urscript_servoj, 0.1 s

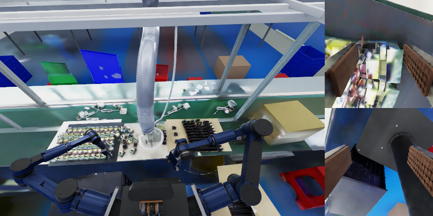R joints 27 52 -122 -62 -66 -23, 210 -103 179, -9 16 -98, -86 -51 0, 63. L joints 15 12 -109 90 -62 -150, 380 427 39, 9 2 -100, -96 -28 -9, 51. Camera -82 -44 1189, 65 -1 -76, -4 -100 -2
servoj([0.4664, 0.9045, -2.1304, -1.0818, -1.1447, -0.3957]) # right
rq_move(40) # right
servoj([0.2684, 0.2054, -1.9013, 1.5637, -1.0828, -2.6194]) # left
rq_move(82) # left

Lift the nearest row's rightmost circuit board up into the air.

rq_move(37) # right
rq_move(95) # left
